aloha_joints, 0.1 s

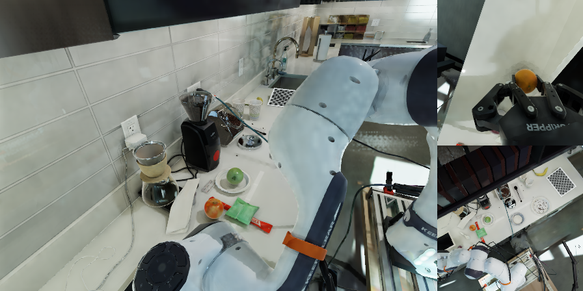R joints 21 47 29 -93 -30 134 125, 478 494 31, 1 1 -100, 88 47 1, 46. Camera 348 574 640, 39 -74 -55, -90 -44 -3
[0.375, 0.829, 0.500, -1.627, -0.519, 2.335, 2.181, 0.52]

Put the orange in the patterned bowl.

[0.323, 0.689, 0.555, -1.675, -0.441, 2.240, 2.166, 0.41]
